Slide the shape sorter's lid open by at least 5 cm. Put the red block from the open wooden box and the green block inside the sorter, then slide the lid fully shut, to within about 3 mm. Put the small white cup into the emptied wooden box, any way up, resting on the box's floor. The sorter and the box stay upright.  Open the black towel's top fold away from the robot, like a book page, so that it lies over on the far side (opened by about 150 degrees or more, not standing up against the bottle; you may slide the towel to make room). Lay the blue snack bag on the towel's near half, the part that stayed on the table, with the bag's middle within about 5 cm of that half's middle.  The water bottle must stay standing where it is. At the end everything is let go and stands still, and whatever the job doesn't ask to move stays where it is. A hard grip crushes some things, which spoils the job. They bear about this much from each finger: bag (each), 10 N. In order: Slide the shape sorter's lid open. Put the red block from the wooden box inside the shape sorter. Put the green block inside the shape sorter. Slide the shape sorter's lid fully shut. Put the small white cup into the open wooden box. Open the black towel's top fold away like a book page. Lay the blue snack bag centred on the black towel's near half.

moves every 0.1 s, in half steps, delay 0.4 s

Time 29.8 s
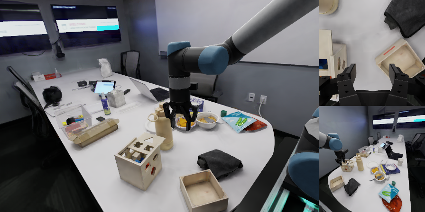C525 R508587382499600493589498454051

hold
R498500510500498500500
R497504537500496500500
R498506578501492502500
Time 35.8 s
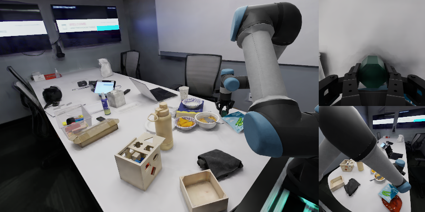C525 R597642502500600500599500513035

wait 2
R499490498
R499478498
R499466498
R499454498
R500446500
R501448502
R499452503
R499464503
R499472503
R499480503
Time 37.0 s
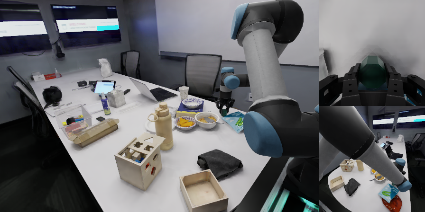C525 R597638501500600499599500513035

R499484503
R499486503
R499488503
R499490503
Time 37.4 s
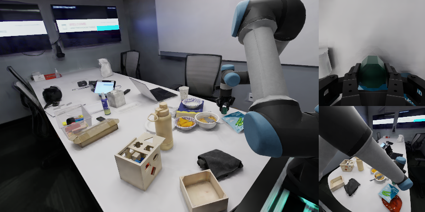C525 R597635501500600499599500513035

R501492502
R501496502
hold
hold
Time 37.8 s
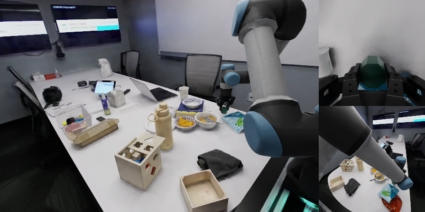C525 R597634501500600500599500513035

hold
hold
R492496497
R466478489500504500490
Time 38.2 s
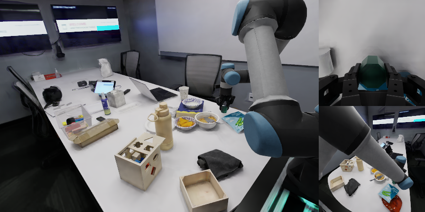C525 R597633502500600500599500513035

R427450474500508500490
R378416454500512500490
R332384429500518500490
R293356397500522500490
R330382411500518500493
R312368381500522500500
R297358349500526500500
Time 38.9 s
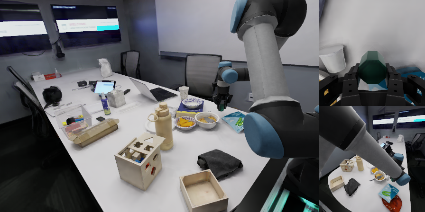C525 R589628499500600500600500510032

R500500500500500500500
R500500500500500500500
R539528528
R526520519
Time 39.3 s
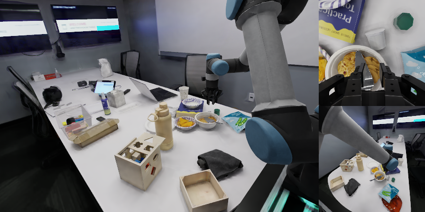C525 R566612488500600500600500501023

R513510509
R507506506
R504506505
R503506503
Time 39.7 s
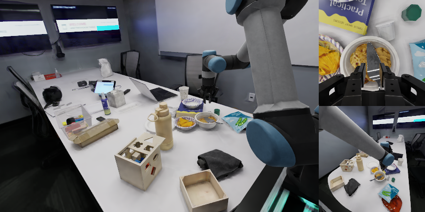C525 R562609485500600500600500500023

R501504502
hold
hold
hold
